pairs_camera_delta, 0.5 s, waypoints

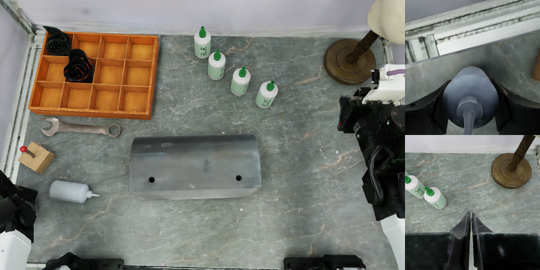R 311 -79 654, 1 -79 62, 100 0 -1, 0. L -488 186 796, -68 4 74, 26 -92 29, 51. Camera 866, 0 -29 -96

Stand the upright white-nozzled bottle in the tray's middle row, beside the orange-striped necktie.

R: position x=+0 y=+0 z=+0 | L: position x=+14 y=-70 z=-74 rotation rx=+2.6 ry=+0.1 rz=+2.5 grip=-40
